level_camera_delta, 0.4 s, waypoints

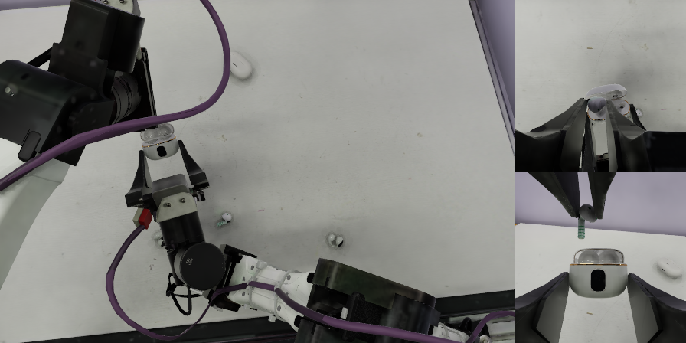R -144 589 199, -28 -21 94, 96 2 30, 54. L -167 532 243, -5 84 55, 100 0 10, 18. Camera 771, 0 96 27, 100 0 0

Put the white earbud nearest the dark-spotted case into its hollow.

R501500500500500500459 L499520492501501499495
